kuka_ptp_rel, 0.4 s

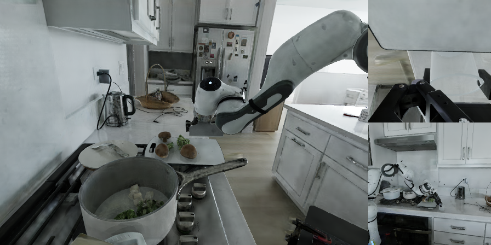R joints 12 18 -15 -114 -46 149 81, 693 -80 48, 39 -43 -81, 74 67 0, 63. Camera 225 584 408, 61 -71 -35, -75 -66 5

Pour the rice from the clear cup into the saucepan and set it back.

PTP_REL {A1 0.84, A2 0.10, A3 -0.85, A4 0.00, A5 0.45, A6 0.16, A7 -0.57}
GRIP(86.9)
